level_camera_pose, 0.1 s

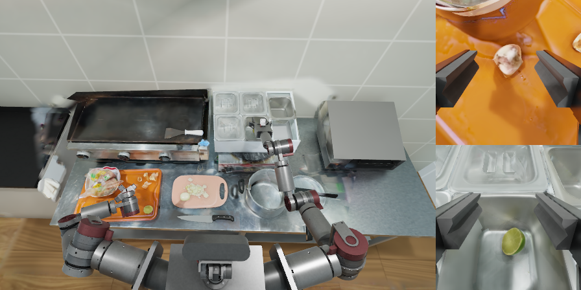R 245 1064 881, 0 46 89, 100 1 -1, 55. L -542 1330 532, -38 85 36, 69 1 72, 59. Camera 1399, 1 83 55, 100 -1 0
R561766470500546589600501499055 L364833383462585536569501572059

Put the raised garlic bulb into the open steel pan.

R561766470500546589600501499056 L365836383462585536569501572060
